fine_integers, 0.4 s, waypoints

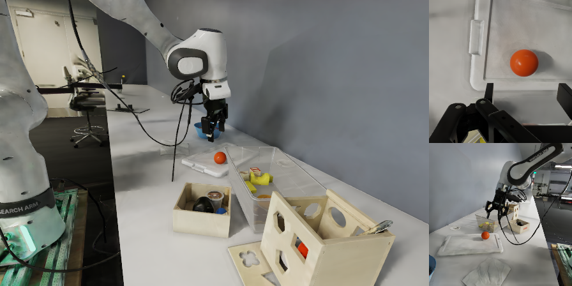R 557 44 142, 21 17 -96, 80 53 27, 74. Camera 207 -627 374, 43 84 -33, 90 -44 5
55678,4439,14222,14228,26577,3789,7413

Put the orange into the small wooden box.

56626,6494,12920,14268,26286,3709,7436
